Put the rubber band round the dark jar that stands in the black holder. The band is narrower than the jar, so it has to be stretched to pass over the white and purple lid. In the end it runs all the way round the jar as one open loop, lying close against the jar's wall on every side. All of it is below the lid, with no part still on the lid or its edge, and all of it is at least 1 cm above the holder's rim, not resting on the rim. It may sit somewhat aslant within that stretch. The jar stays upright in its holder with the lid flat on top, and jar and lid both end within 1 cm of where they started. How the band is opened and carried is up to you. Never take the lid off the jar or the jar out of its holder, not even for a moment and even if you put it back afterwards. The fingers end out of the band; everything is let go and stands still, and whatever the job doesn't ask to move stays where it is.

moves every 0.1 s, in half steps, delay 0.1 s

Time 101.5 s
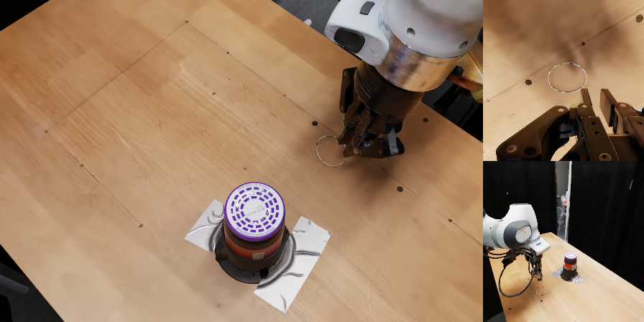C563 R535637327486599496525500403017e578487397

R496536497
R497530495
R497526495
R497524495500502500500
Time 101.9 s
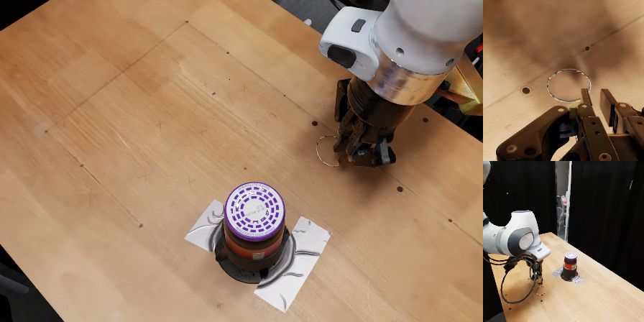C563 R535642327487599496525500403017e575490393

R496520497
R496518497
R498518498
R498520498
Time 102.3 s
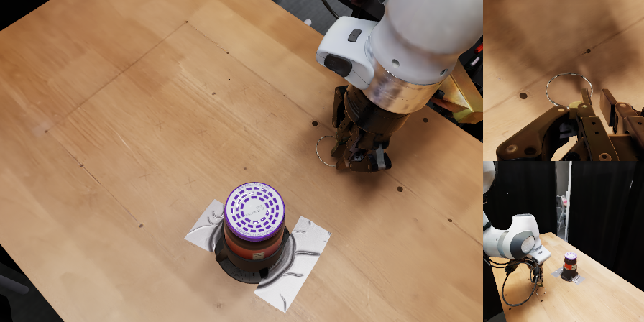C563 R534645327487599497524500403017e574492391

R498516498
R498510498
R498504498
hold
